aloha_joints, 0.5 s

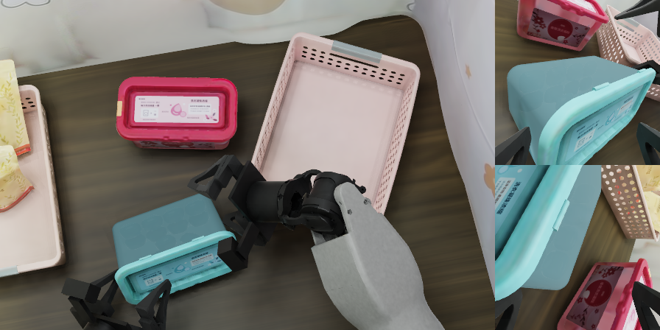R joints 7 -7 20 111 60 31 64, 434 59 108, 25 73 -63, 51 46 73, 89. L joints -41 41 -10 -122 51 6 5, 332 178 88, 75 -55 -36, -37 -80 47, 90. Camera 153 44 1257, 28 -4 -96, -13 -99 0
[-0.724, 0.722, -0.166, -2.134, 0.885, 0.103, 0.096, 1.00, 0.125, -0.128, 0.352, 1.937, 1.053, 0.534, 1.123, 0.99]

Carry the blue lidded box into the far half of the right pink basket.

[-0.662, 0.729, -0.124, -2.188, 1.099, 0.344, 0.013, 0.99, 0.018, -0.094, 0.374, 1.854, 0.944, 0.517, 1.276, 0.99]
